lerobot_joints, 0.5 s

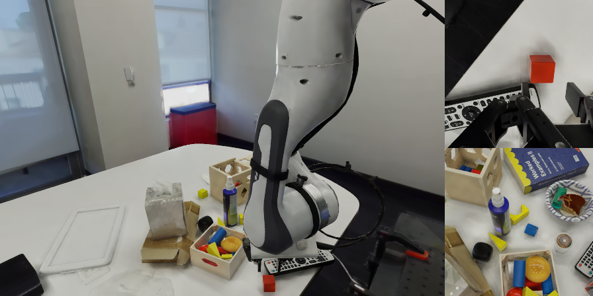R joints 21 40 -5 -143 39 187 29, 423 34 67, 8 -10 -99, 78 63 0, 46. Camera 155 523 610, 60 -71 -36, -77 -64 -3
{"j1.pos": 21.2, "j2.pos": 40.2, "j3.pos": -4.7, "j4.pos": -142.8, "j5.pos": 38.6, "j6.pos": 187.0, "j7.pos": 28.8, "grip.pos": 52}

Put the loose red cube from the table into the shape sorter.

{"j1.pos": 20.8, "j2.pos": 41.0, "j3.pos": -3.2, "j4.pos": -142.3, "j5.pos": 39.9, "j6.pos": 186.7, "j7.pos": 27.4, "grip.pos": 52}
